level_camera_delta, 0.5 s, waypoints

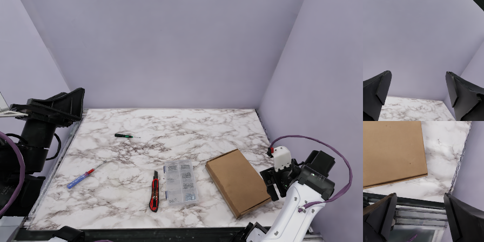R 365 631 293, 4 82 56, 93 -23 27, 70. L -287 295 377, 12 -48 87, 81 -45 -37, 80. Camera 816, 1 71 70, 100 -2 0

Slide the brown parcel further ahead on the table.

R489555472495485521499
